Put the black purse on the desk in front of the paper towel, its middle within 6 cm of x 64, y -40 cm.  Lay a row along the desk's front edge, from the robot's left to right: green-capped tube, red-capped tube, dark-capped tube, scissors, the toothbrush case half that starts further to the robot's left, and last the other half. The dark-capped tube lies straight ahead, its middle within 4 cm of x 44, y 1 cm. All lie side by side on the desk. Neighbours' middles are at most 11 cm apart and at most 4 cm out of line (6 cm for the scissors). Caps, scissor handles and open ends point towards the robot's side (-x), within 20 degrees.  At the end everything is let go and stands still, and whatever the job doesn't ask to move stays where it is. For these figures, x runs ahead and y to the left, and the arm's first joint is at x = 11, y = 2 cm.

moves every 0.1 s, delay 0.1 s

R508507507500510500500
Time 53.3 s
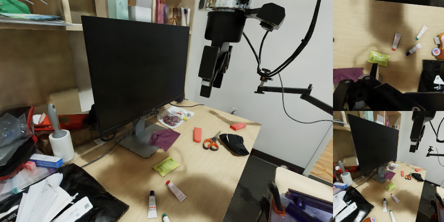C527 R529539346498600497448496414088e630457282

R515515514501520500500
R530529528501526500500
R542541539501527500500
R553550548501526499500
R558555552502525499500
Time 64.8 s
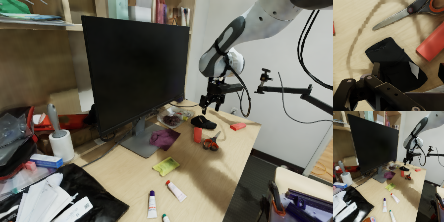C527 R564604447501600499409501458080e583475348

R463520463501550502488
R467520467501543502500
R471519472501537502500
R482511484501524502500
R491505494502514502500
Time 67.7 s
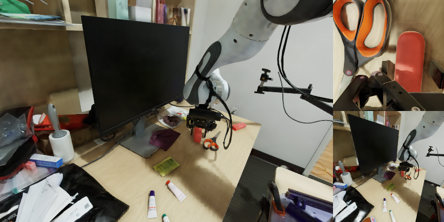C527 R550627431500600500402500520063e570482348

R501505505
R501505503
R500504501499500500460
R499502500499500500460
R499500499499500500460
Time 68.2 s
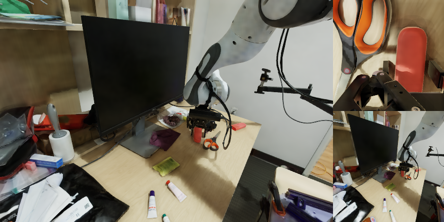C527 R550629433499600500402499520056e571484350

R499499499499500500460
R501499498499500500460
R502499497499500499461
R502499498499500499461
R502499498499500499461
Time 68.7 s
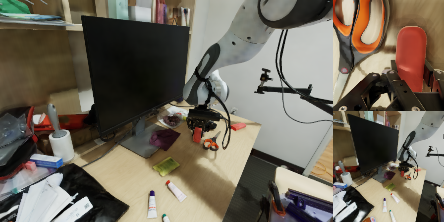C527 R550629433499600500402499520039e571484350

R502499498
R502499498
R502499498
R502499499
R502499499
R502499499
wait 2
R500486496501501500490
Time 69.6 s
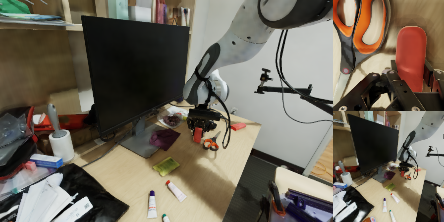C527 R550629433500600499402500520039e571484350

R500472494501502500490
R501462483501518500490
R503455471501534500490
R505459458501546501490
R506465449501551501490
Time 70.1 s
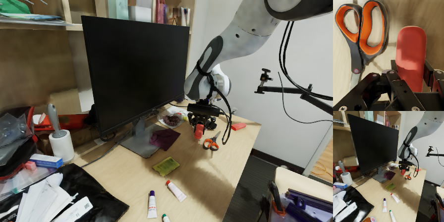C527 R551621431501600500407501537039e571479345

R508473443501554502490
R509479441501555503490
R510484441502555503490
R510487443503555503490
R510490443503556503490
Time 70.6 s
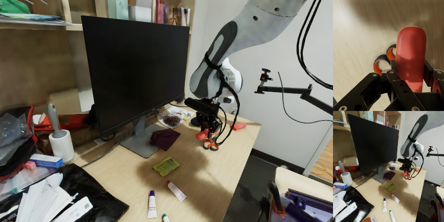C527 R556614412503600498450503586039e573468331

R509493444504556503490
R509498446504556504490
R508501447504556504490
R508509451504556504490
R507515455504556503490
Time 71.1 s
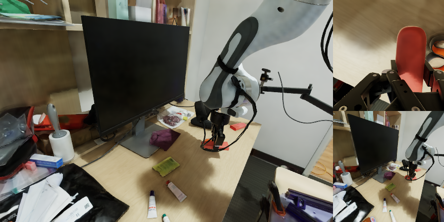C527 R561615392504600497516502599039e577462322

R505524467504542503490
R503530478505529502490
R502530491505517501490
R504529501504509500490
R505520508504504499490
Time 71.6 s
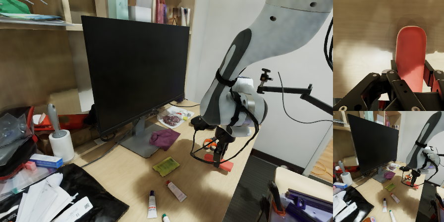C527 R562625378500600497557502582039e574464321

R503511513504502500490
R500504515504501501490
R498500515504501501490
R498499514504501501490
R499499513504500501490
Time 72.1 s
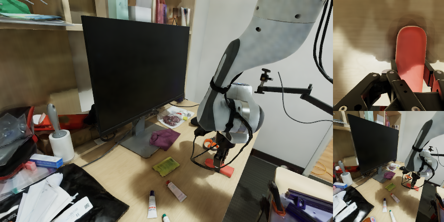C527 R563629378501600497559502581039e570467324

R500500510503500501520
R501501506502500500520
R501501503501500500520
R500501501500500500513
R499501499500500500505
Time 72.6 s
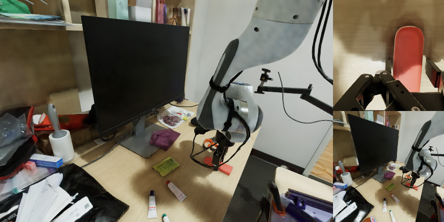C527 R563628381500600500559500581056e570467325

hold
hold
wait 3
R499485499
R498470498
R490459492500489500500
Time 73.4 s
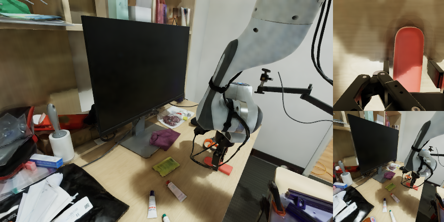C527 R563628382501600501558498581059e571466324

R480453480498479501500
R472459467496466501487
R468466460494458501487
R468476458494453500490
R469482460495450499500
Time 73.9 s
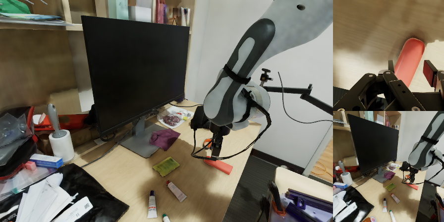C527 R555615381503600503525496597046e579460316

R471487462496448498500
R471490464497447497500
R471493464497446497500
R470495465498446497500
R471497466499445497500
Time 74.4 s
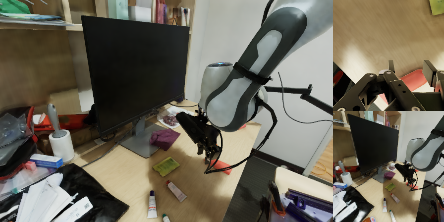C527 R542612371504600505459497591046e584457313

R471497468499445497500
R471498471500445497500
R470498474501445498500
R470499477502445498500
R471500478503445499500
